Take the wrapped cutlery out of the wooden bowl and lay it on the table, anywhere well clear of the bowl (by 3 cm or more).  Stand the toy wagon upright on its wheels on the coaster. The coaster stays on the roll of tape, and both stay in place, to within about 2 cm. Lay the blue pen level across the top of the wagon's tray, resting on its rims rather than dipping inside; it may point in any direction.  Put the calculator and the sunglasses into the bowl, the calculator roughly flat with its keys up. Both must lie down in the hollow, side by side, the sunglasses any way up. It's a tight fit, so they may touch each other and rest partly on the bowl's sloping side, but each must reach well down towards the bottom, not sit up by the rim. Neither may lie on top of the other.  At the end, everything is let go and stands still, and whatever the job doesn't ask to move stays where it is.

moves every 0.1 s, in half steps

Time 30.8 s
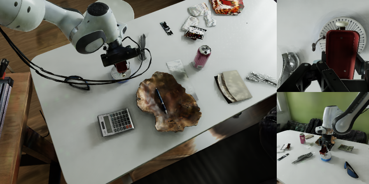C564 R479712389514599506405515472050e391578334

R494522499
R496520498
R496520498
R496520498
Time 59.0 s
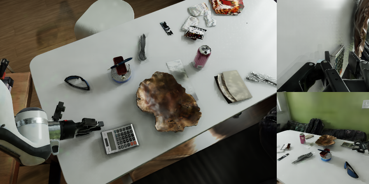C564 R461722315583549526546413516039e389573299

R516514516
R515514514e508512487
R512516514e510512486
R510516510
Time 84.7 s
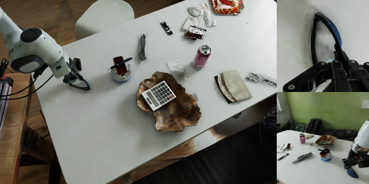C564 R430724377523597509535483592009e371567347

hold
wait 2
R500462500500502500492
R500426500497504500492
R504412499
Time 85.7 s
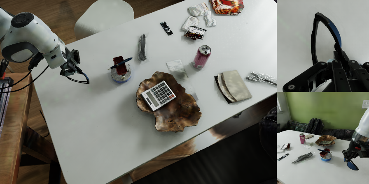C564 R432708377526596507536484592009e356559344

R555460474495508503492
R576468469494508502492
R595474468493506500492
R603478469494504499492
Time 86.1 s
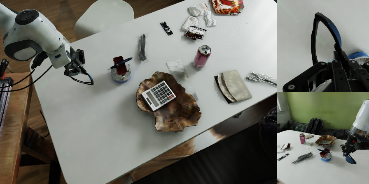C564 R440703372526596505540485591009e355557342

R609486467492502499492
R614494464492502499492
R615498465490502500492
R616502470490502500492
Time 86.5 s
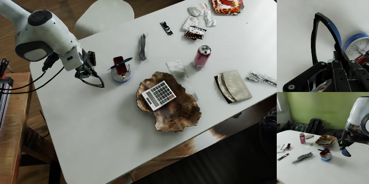C564 R454700367527596503541485590009e360559342

R617504471490504500492
R617506471490504500492e558540527
R616508470490502500492e562542525
R616508467490502500492
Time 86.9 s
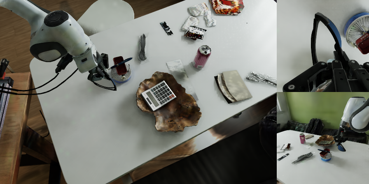C564 R468699363529596501543486589009e366562344

R617508464490502500492
R616510467490502500492
R615512468490502500492
R615516468490502500492
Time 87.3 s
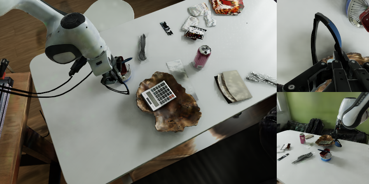C564 R482698357531595498544487589009e372567345

R615518468490502500492
R616522470491502501492
R616524470491502501492
R616524470491500501492
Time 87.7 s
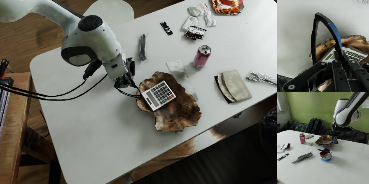C564 R496698352532595495546489588009e379573346

R617526469491500501492
R616530470493502500492
R616530470494502502492
R616532470494502502492
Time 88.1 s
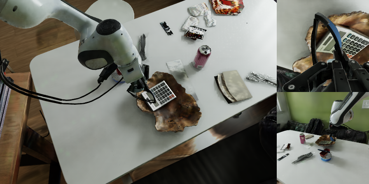C564 R510698347533594492547490588009e387581347

R616532470494502502492
R616532470493500500492
R616534470493500500492
R616536470494500502492
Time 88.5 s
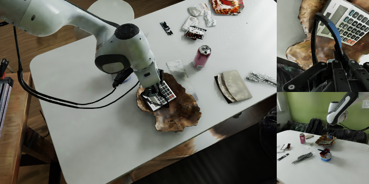C564 R524699342534593490548492587009e395590345

R610536472494500502492
R588534479
R576534483494500502492
R565534488
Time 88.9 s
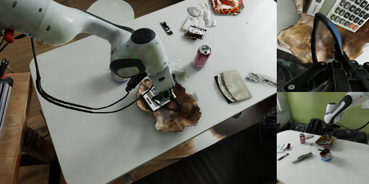C564 R535700338535593488549493587009e401600342

R559532490
R546528492
R539528492
R534528493498504501492
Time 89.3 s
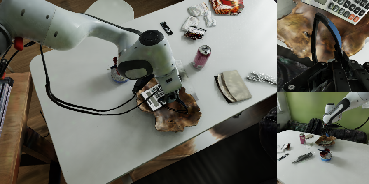C564 R541701337535593487548494587009e405606340

R531528495
R530528494
R527528493
R527528493
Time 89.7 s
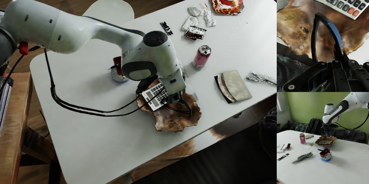C564 R544701336536592487548493587009e406610339

R524528493
R518528495
R513528498
R509528499
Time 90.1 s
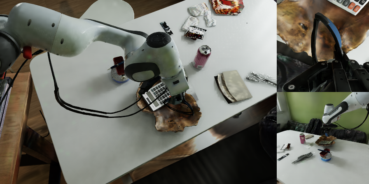C564 R547701335536592487548493587009e408613337

R504526499
R503526500
R502526499498504504492
R504520499
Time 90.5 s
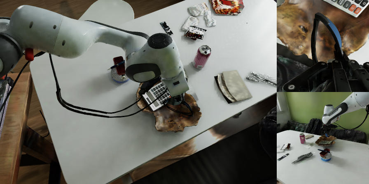C564 R546704335534593487549494587009e408614337

R507512500
R507502500
R504494499
R502492499
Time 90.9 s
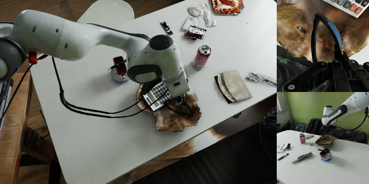C564 R547705336534593486550494586009e409617336

R499494498
R496496498
R496498498
R496500498
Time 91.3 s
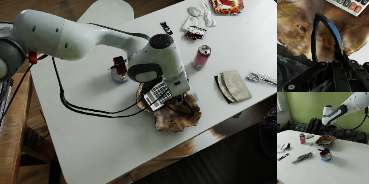C564 R548705335535593486550495587009e409617336

R496500498
R494500499
R494500499
R494500499
R494500499
R496498501
R497498500
R498496501
R498496501
R494518502495502503492
R490538502489502505492
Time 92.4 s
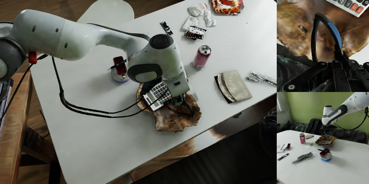C564 R547705335533593485550496586009e409617336

R491544504487502506492
R498550504490502502492
R504548502493500500492
R512544499
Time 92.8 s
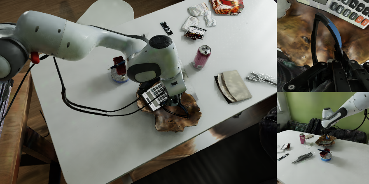C564 R543712336529594481551501586009e409620338

R516534498
R520528501
R520526501
R520526501
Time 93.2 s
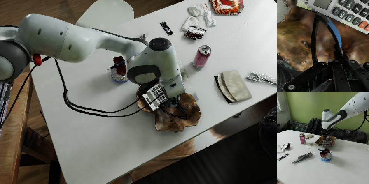C564 R543715336529594481551502586009e409622338

R522524499
R522524499498498494492
R523526501498498494492
R522522499498498494492
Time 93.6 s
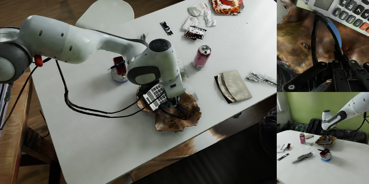C564 R543716336529594481551502586009e409623337

R522522499
R520522498
R519520499
R520516501
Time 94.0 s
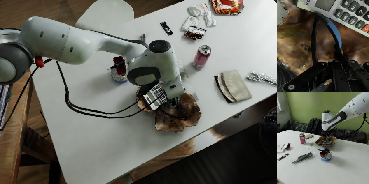C564 R543717335529594480551502586009e409624337

R523512501498500494492
R522508504498498494492
R522500507501498494492
R517494510
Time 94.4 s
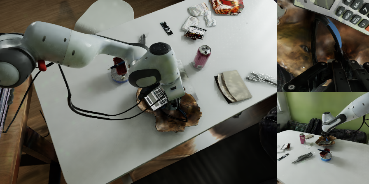C564 R545719335530593479551502586009e410628336

R510494510
R506494508
R500496507
R498496504
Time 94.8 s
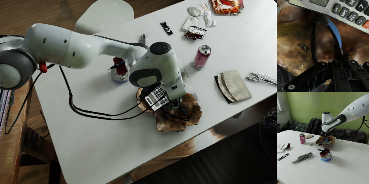C564 R546719335532593480551502586009e410629336

R497498502
R497498502
R497498502
R497498502
R496498501
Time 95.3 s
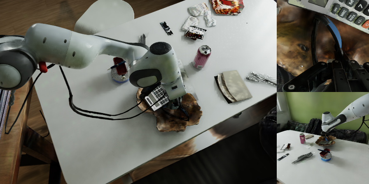C564 R546719336532593480551501586009e410629336

R496498501
R496498501
R496498501
R496498501
R496498501498500501520
R496498501498500501520
R496498501498500501519
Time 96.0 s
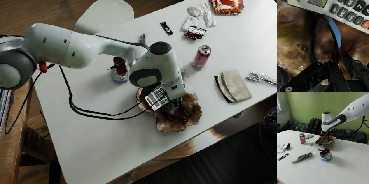C564 R546719336532593480551501586024e410629336

R496498498498500501509
R496498498
R497500495
R498500497
